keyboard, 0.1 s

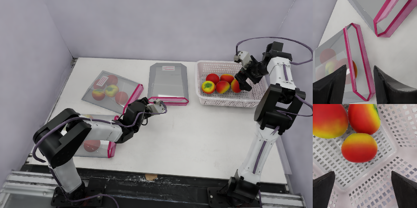R 428 726 640, -27 83 49, 63 -24 74, 89. L -97 751 522, 23 38 90, 49 75 -44, 41. Camera 838, -2 82 57, 100 3 0

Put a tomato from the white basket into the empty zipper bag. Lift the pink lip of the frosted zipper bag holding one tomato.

L> d5 f1 s1 i1 e4
